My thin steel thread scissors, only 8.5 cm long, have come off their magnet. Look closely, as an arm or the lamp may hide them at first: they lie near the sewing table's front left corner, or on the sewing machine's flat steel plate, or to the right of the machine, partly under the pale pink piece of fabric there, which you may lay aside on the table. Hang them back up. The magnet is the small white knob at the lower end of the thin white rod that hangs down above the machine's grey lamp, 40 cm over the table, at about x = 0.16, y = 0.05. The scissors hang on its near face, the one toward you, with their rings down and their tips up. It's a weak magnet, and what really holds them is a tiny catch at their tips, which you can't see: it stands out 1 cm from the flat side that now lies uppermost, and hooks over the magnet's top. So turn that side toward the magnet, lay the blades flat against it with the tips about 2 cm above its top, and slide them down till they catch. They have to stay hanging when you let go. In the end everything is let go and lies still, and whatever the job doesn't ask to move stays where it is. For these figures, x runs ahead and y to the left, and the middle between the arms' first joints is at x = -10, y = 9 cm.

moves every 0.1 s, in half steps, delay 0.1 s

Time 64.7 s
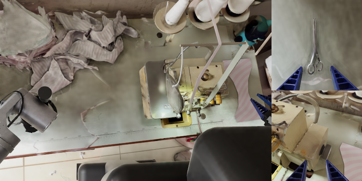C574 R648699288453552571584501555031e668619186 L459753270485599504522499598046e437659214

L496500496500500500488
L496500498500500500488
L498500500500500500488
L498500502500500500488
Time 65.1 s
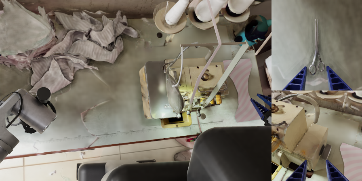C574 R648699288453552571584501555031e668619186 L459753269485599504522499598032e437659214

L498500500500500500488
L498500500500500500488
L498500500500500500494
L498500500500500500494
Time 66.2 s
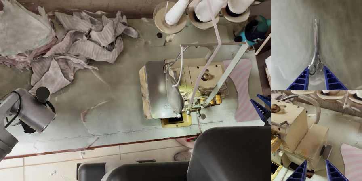C574 R648699287452551571583501556031e667620185 L458751269485599504522499598025e436658214

R496504484502496502500 L504482500
R491504477502494502500 L508476499
R491506475502494504500 L508470501
R494504485 L506480501
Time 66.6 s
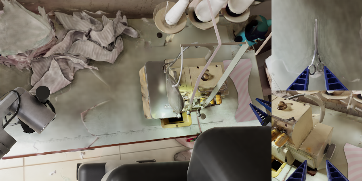C574 R646699283448550570581501559031e666622183 L459747269485599504522499598025e435656214

R494504485502496502500 L506490503504500498500
R486504479502494502500 L508494501506498495500
R485508475502494504500 L510492501506498495500
R488504481502494504500 L508494501
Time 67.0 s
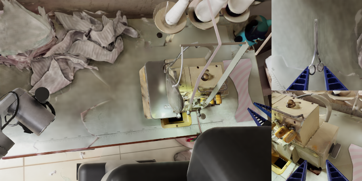C574 R644700278444547568578501563031e664624180 L460744270488599507521496598025e434654212

R488506485502496502500 L512490503507496493500
R484506482502494502500 L519486504513494489500
R477506478502494504500 L518484502515494488500
R484506484502496504500 L516486500511496491500
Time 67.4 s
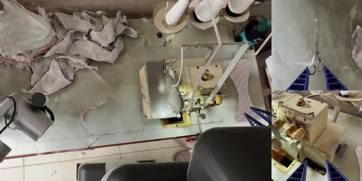C574 R641701275441545567575501566031e663626179 L463742270494599515516487598025e433652208

R480506486502496504500 L514488500509496491500
R478506484502494502500 L518486502511494491500
R474506483502494502500 L518486502513494489500
R476506485502494504500 L518486502513494489500
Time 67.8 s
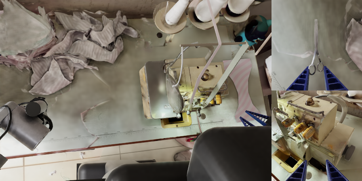C574 R637703272438543566573501568031e662628177 L466740271499598521512479597025e433650203

R474506485502494504500 L516488500511494489500
R476508487502496502500 L518488502511494489500
R472506487502496504500 L518488502511494489500
R472506487502494504500 L518488502511494489500
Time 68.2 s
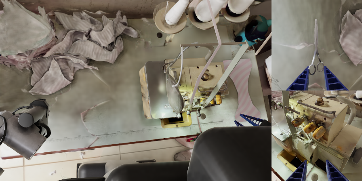C574 R632704269435540564570501571031e660629176 L469737271506595530506470595025e434648196

R479504490 L512492501507496493500
R479504492500496502500 L512492501507496493500
R475506491 L516490502509494489500
R473506491502496502500 L516490500509494489500
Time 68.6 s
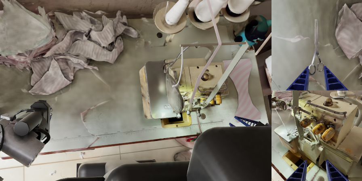C574 R628705267432539562568501573031e660631175 L472735272511593536500464593025e435647191

R471506489502494504500 L516490500507494489500
R473504491 L514492500507494491500
R475504491502496502500 L514492502507494491500
R473506491 L516492500507494491500
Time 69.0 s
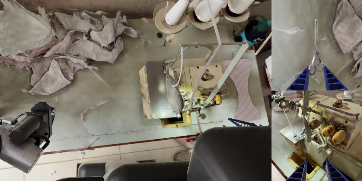C574 R622706265430537561566501575031e659632174 L475734272515590541493459591025e437647186

R471506491500496502500 L514490502509494489500
R471504493500496504500 L514490500509496489500
R471504493502496502500 L512492501507494491500
R479504494 L510496499503496494500
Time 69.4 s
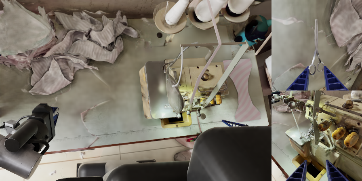C574 R616707263427535559563501577031e658634173 L478732272520585548485454588025e439646182

R479502496500498502500 L510494501503496494500
R475504495502496502500 L512492503505496491500
R471504495 L514492500507494489500
R469504495500498502500 L512494501507494491500
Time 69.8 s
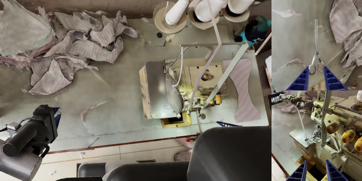C574 R612708262426534558562501579031e657635173 L480730273523583551481453586025e440646180

R469504493500496504500 L512494499505494491500
R475504495 L512496499505496491500
R475504497502498502500 L512496499505496491500
R472504497502496502500 L512496499503494492500
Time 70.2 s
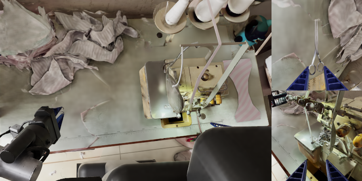C574 R606709261424532557560501580031e656637173 L483729273527578556474450583025e442646176

R471504495 L512496499503494492500
R471504495500498502500 L514494500505494489500
R469504495502496502500 L514494498505494489500
R472504497 L512496499505494491500
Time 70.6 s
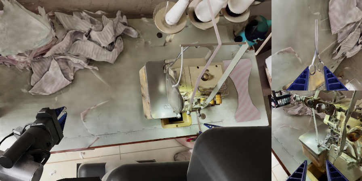C574 R601710260423531555558501581031e656638173 L485728273529575559468449580025e444646174

R472502497 L512496499505496491500
R470502497500498502500 L512496497503496490500
R469502495500496504500 L510498497503494492500
R472504497 L512498499503494492500
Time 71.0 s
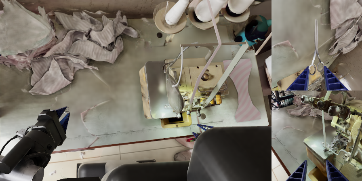C574 R594711259421530553556501583031e655641173 L487726273532570564461449576025e445646173

R472504497502498502500 L514496498503494490500
R470502497502496502500 L512496499505496491500
R480502498 L508500497502498496500
R480502498 L508500497501496494500
